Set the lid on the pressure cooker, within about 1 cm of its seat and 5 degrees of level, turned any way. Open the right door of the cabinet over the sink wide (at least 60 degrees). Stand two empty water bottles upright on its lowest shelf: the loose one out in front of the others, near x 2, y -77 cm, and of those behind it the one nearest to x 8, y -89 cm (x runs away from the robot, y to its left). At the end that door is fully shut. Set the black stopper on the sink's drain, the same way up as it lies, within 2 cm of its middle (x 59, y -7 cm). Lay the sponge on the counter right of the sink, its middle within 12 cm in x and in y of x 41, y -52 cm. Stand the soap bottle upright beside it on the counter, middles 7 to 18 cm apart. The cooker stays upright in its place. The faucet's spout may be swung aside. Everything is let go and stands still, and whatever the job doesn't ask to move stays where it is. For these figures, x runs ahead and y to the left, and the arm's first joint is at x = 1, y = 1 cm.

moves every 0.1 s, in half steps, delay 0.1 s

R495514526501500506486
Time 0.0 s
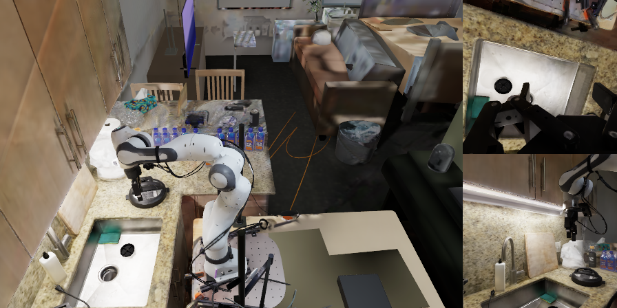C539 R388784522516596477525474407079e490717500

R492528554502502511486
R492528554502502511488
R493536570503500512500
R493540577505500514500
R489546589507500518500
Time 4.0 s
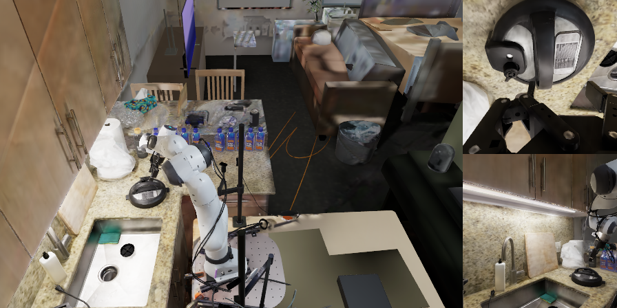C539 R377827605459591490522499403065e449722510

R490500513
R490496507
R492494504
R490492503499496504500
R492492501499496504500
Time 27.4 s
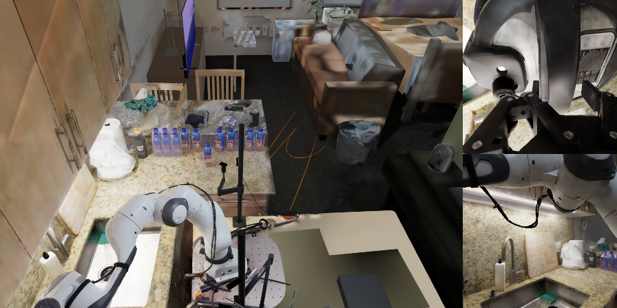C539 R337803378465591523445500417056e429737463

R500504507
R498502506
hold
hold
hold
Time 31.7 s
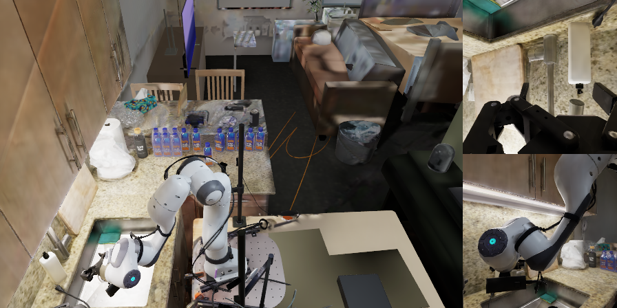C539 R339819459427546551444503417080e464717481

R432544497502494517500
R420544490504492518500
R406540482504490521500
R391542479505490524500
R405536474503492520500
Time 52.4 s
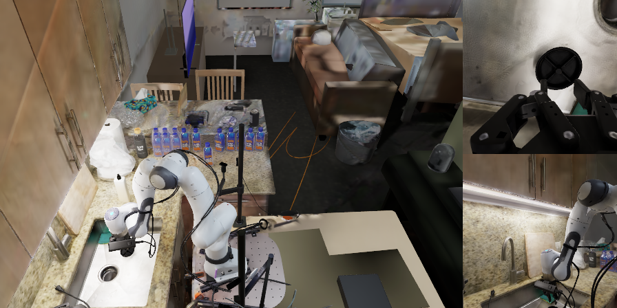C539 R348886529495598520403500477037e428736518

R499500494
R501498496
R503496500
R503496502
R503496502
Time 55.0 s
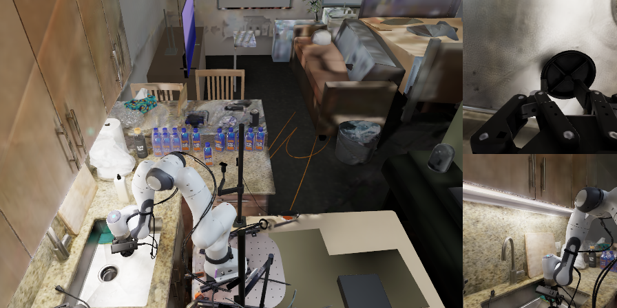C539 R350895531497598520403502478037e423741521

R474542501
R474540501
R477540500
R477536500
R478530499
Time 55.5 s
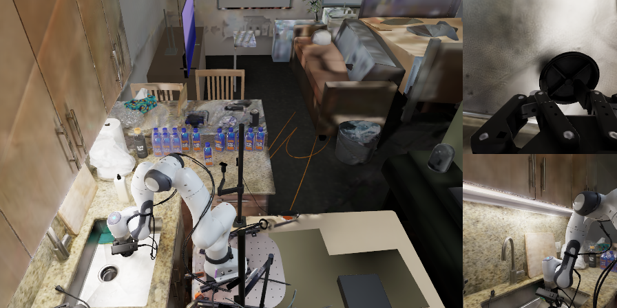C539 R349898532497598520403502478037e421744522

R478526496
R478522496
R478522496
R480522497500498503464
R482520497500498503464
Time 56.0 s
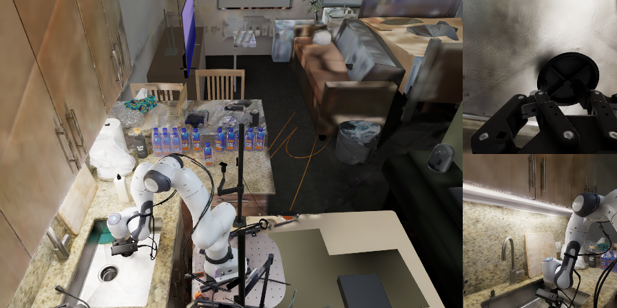C539 R348900532497598520403501477035e420745522

R488516496499498502466
R496508499500500500475e492506497
R502510501500500500483
R500500500
hold
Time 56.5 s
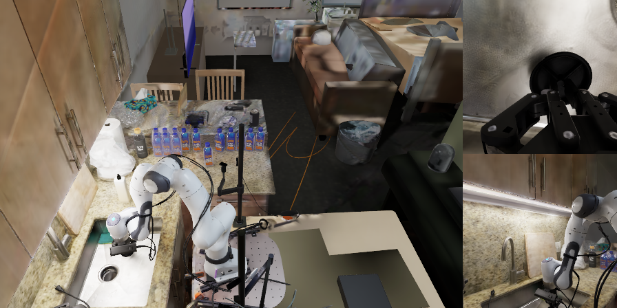C539 R346900532495598520403500477013e419746522

hold
R500500500500500500514
R498480499
R498458496
R488452473500490500493
R480448453498482499486
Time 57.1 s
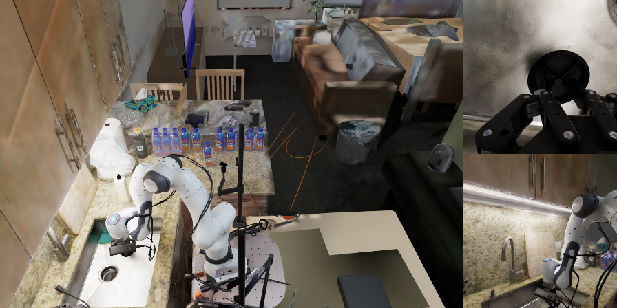C539 R345899532494598520403499476025e419746522

R474458431500472497488
R474468421501468496500
R480478433503470492500
R476484432505470494500
R471488431505468494500
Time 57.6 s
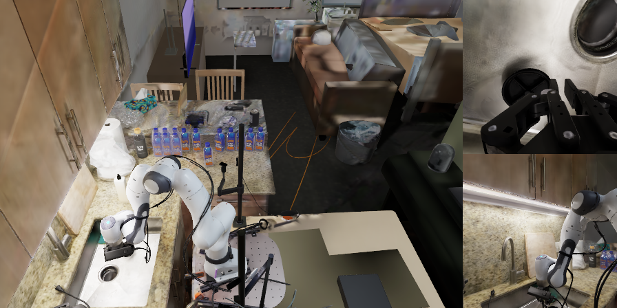C539 R338894519489598518407497462012e419744519

R473490440505470494500
R469494434505468494500
R467498438505468494500
R467500440504470495500
R479500462504478495500e485510484
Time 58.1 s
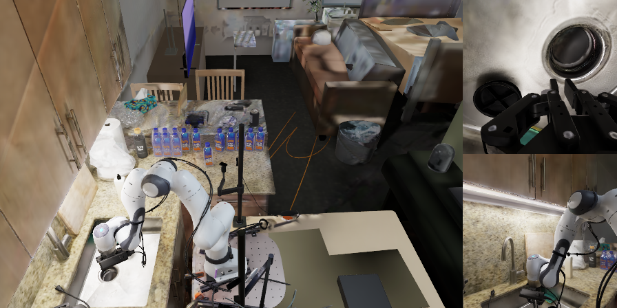C539 R332893505487598516415497447012e416745515

R483510472504482495500e484514485
R487514480505484494500
R488518483505484494500
R491516488504488495500
R495518496504490495500
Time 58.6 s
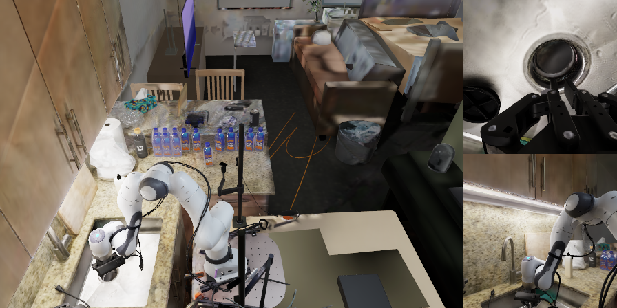C539 R328895498485598515421497439012e413748513

R499518504504494495500
R500518510505494496500
R500514510505494496500
R498514509505494496500
R498514506504496498500
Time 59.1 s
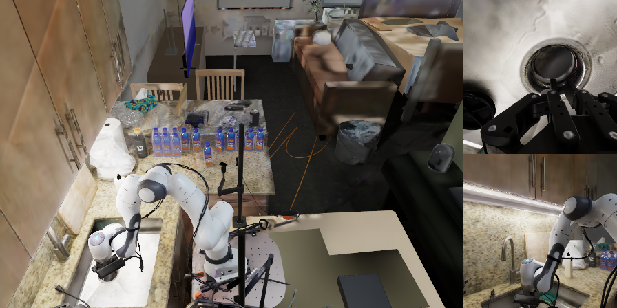C539 R328898498486598515422498438012e411751512

R498512506
R500508507
R499504504
R499500504
R499498504
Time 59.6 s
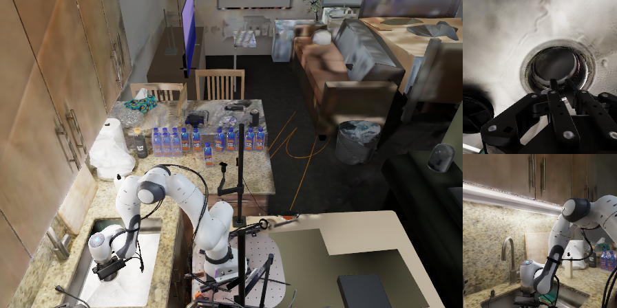C539 R328901498487598515422499437012e410752512

R499496504
R499496504
R499496504
R500498503
R502498504
R502498504
R503498502
R503498502
R502498501
R502498501
R502498501
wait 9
R503470502500500500524
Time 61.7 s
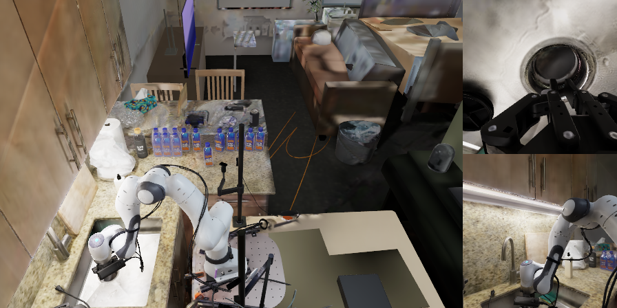C539 R327900498487598516423500436012e410752512

R505444506500502500524
R523440530498512499522
R544446551497522498514
R559460564495528496506
R571476573495532496500
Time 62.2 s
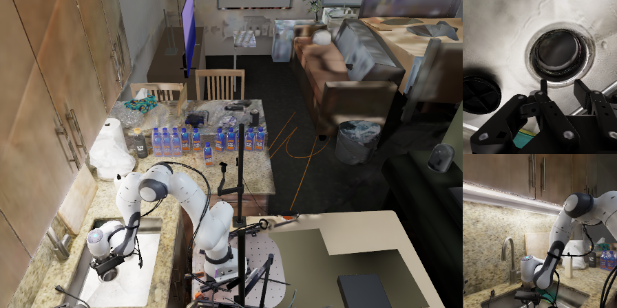C539 R327893503487597519420501440037e414748512

R572488574494536498500
R569492569494538498500
R567494570494540501500
R561494566494540501500
R556494559493536502500
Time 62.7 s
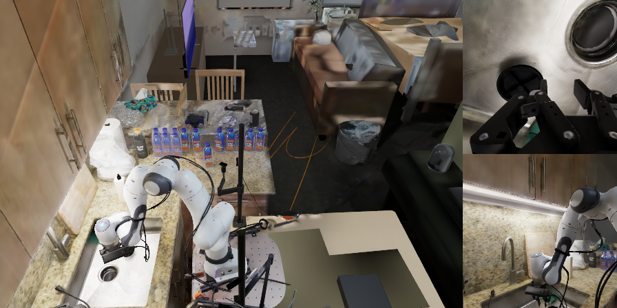C539 R338891519492597521410503456037e419742516

R542494537493528502500e520480500
R534500528492524504500e514486498
R528504519494522505500
R524508515494518505500
R518508509494516505500
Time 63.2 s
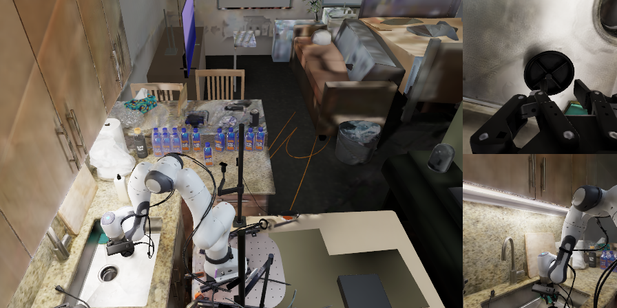C539 R344891529496597522405503469037e422740517

R512512501494512505500
R508516496494510505500
R505520494494508505500
R502524491494508505500
R500528490494508505500
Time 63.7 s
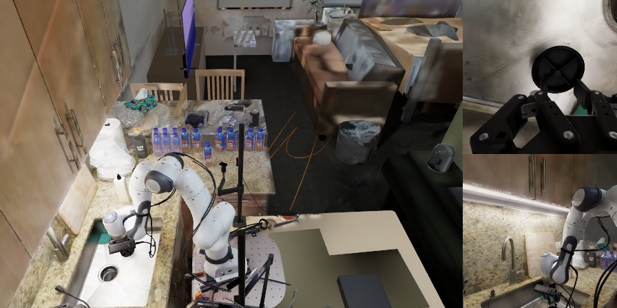C539 R346892531497597522404503472037e422740517

R499530492494506505500
R497528490494506505500
R496524489494504505500
R494522491494504505500
R493518490494504505500
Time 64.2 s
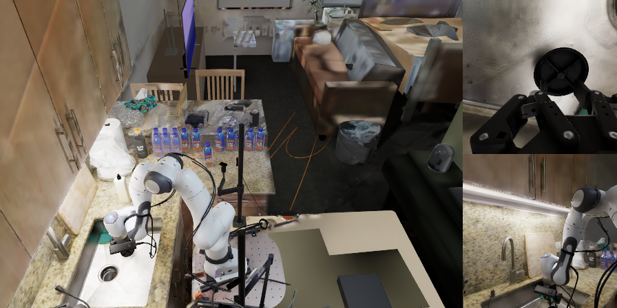C539 R347893531497597522404504473037e421741517

R493518490495504506500
R493518490495504506500
R495516494496504505500
R496512495
R497506498
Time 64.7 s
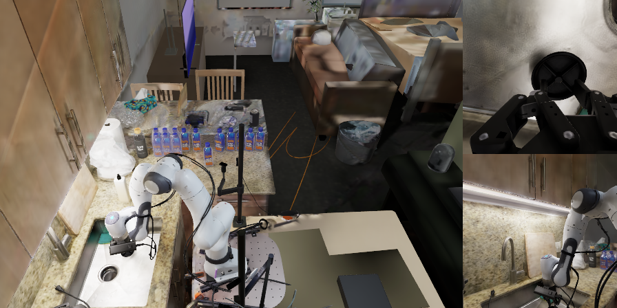C539 R347895530496598520403501475037e421742517

R494500501
R496498502
R496496502
hold
hold
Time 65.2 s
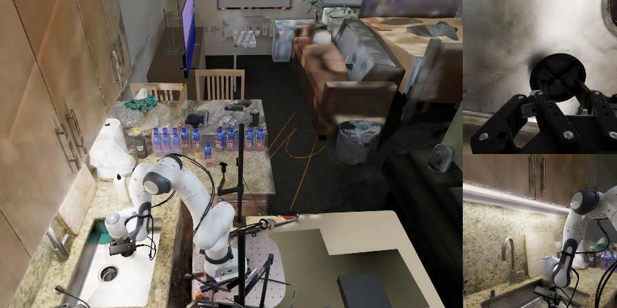C539 R346896530495598520403500475037e420743518

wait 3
R503508502
R503518502498502499500
R502524504
R500528503
R496528502500502500500
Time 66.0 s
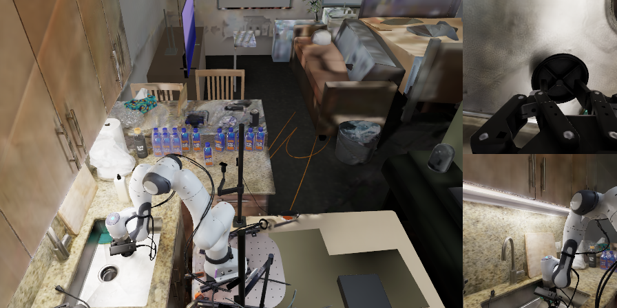C539 R347897531496598520403501476037e419743518

R494526501
R493524500
R493524500
R494518501
R494512501
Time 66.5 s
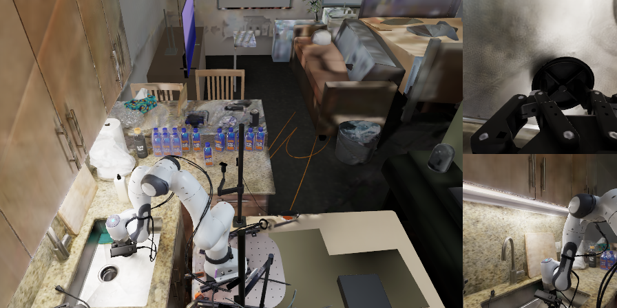C539 R347901531496598521403502476037e417746518

R494508501
R496504499
R496504499
R497504498
R497504498
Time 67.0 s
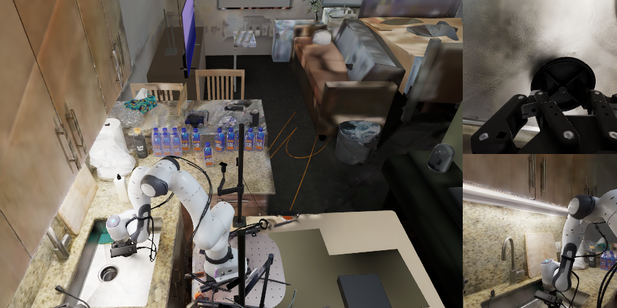C539 R347902532496598521403501476037e417747519

hold
hold
hold
hold
R500498500500500500464
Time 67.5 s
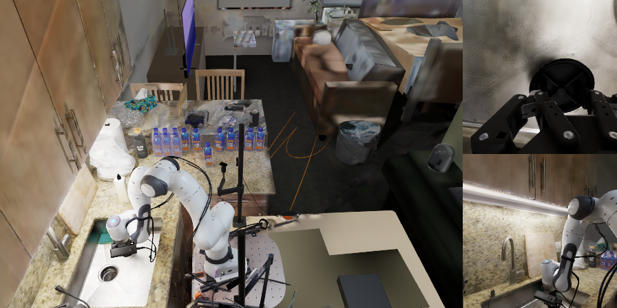C539 R346902531496598520403501476037e416747519

R500498500500500500464
R500498500500500500466
R501500498500500500474
R502500497500500500475
R502500497500500500475
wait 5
